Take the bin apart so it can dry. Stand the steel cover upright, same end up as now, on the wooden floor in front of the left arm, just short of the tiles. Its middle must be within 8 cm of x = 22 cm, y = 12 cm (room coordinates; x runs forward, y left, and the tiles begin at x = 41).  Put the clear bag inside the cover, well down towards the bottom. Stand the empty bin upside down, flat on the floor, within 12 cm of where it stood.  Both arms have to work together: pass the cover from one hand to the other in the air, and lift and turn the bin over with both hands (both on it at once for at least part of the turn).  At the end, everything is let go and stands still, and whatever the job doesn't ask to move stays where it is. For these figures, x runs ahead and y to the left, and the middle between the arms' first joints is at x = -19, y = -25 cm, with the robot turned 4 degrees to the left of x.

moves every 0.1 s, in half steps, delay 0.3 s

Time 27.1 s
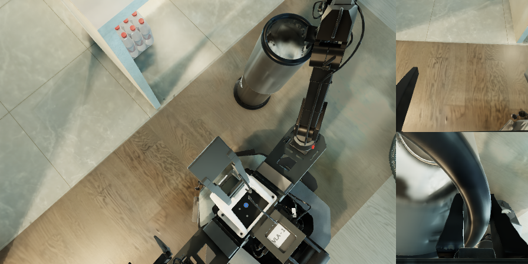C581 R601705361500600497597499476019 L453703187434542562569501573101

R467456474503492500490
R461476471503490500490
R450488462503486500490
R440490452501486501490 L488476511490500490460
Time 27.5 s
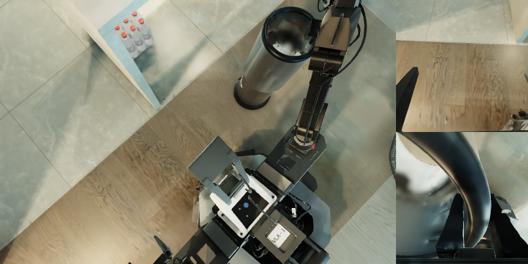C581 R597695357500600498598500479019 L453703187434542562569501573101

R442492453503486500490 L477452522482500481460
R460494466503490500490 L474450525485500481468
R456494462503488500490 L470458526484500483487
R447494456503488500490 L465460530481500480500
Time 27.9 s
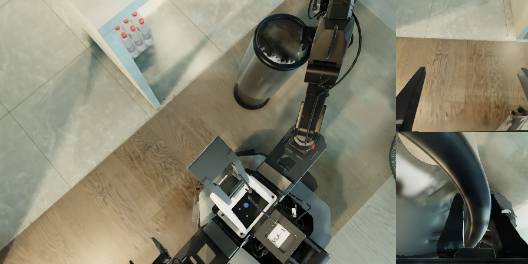C581 R588694350501600498599499486019 L451699189437549560569501572068

R439494447501482501490 L455458543481500477500
R438494446501482501490 L452464545481500477500
R439496447501484501490 L453478552481502477500
R439494450503482503490 L455484557484504477500
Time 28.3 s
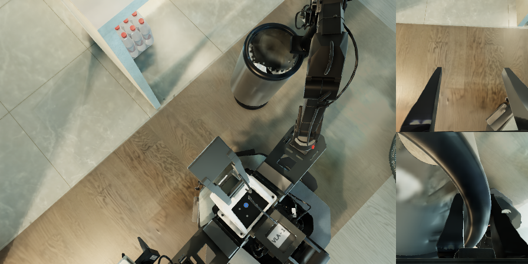C581 R579694342501600498600499493019 L445691195444564552569501572055

R439496447503480503490 L467494567485510476500
R439498447503480503490 L464498564485506478500
R439504447503480503490 L477506572485512478500
R441508449503480506490 L482510572485512481500
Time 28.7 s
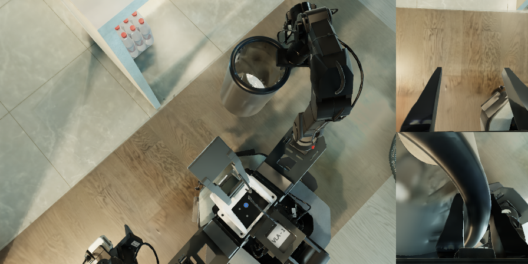C581 R568694332502600498600498500019 L436687205457578544570498571055

R441514449503480506490 L492516573486512483500
R441516449501482504490 L497518575488512484500
R443520449500482506490 L505520572486512485500
R443526452500482506490 L511522572488512487500
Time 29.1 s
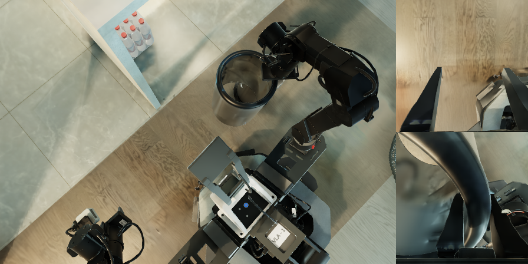C581 R558697322503600500600497508019 L433689219471587539575495567055

R446530455498484504490 L519524570488514490500
R446532455498486504490 L524526569488514490500
R446534455501488504490 L532526566489514491500
R447534456501488504490 L534526565489514494500
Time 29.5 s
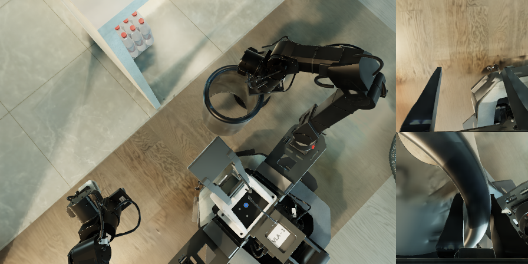C581 R547702313503600500599497516019 L434693232481593532579495561055

R447534456498488504490 L539524559489516494500
R447534456500488503490 L544524558490514495500
R446532457501490504490 L548524554490514495500
R447532456500490506490 L552524552490514495500
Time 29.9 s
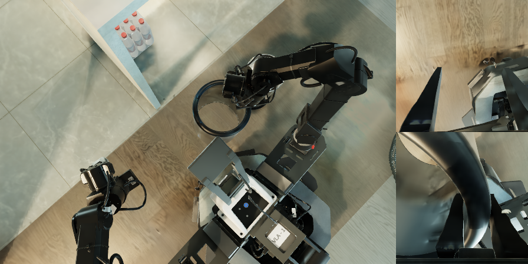C581 R538710304502600500597498522019 L441698244489596526584495554055

R447532456500490506490 L554524548492514497500
R446532457501490504490 L557522545493516498500
R449530460501490504490 L556520538494514500500
R451522466500492506490 L549516531494510500500
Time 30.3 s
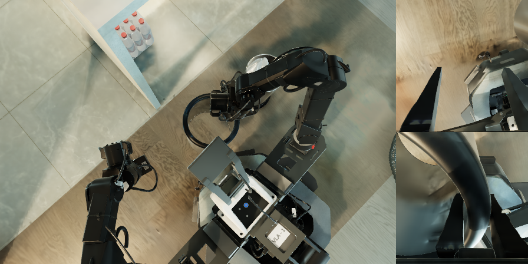C581 R529718296502600500596498528019 L450703254493598521588496547055

R458514473500496506490 L542512524494508500500
R471504484500498506490 L524506516497506500500
R473502487501498507490 L519506512499506501500
R475502488501498507490 L520506509
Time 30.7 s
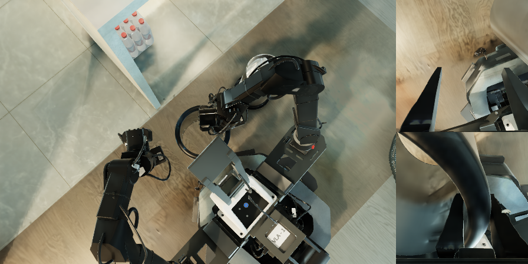C581 R522725289504600500594497533019 L460706260495598517592498540055

R472502485498496507490 L522504509499504499500
R476500487498498507490 L518506508497504500500
R478498488500498506490 L515506507
R478498491500498506490 L515504507499504501500
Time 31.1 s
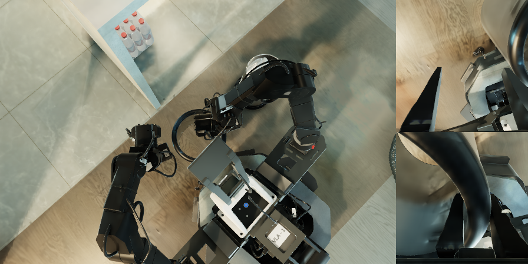C581 R520727287503600501594497534019 L463707262495599516593498538055

R478498491501498507490 L515504507
R479498490501498507490 L515504507499504499500
R480494491500498506490 L510502505
R485490495498500507490 L506502503
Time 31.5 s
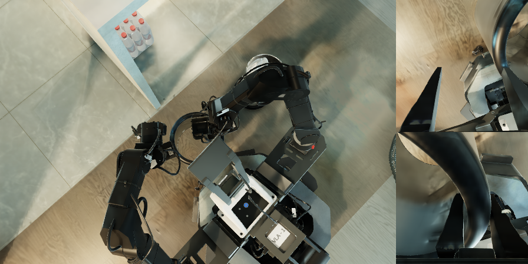C581 R518729285503600501594496535019 L466708264495599515593499536055

R487488498498500507490
R489488500500500506490
R490488501500500506490
R489488500500500506490
